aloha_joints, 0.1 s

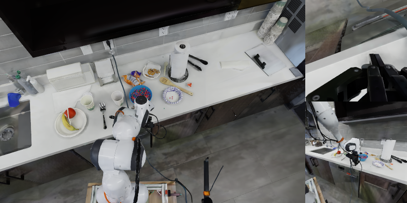R joints 0 8 -10 -139 4 148 -10, 485 -86 23, 0 1 -100, 7 100 1, 4. Camera -52 -147 1360, 47 -1 -88, -1 -100 0
[-0.003, 0.135, -0.170, -2.423, 0.067, 2.575, -0.167, 0.04]

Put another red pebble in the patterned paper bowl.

[-0.035, 0.179, -0.189, -2.268, 0.066, 2.469, -0.211, 0.00]
